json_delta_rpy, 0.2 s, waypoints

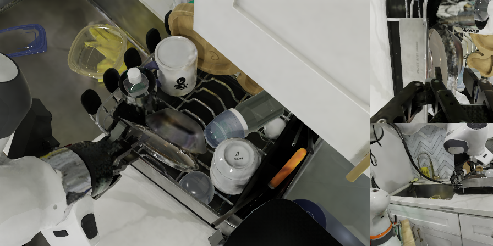R 632 -42 177, 46 53 -71, 48 52 70, 35. Camera 692 -313 780, 3 46 -89, 100 -7 0

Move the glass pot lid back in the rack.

{"arm": {"position": {"x": 18.0, "y": 1.6, "z": -10.0}, "rotation": {"roll": -0.9, "pitch": -0.8, "yaw": -0.8}}}
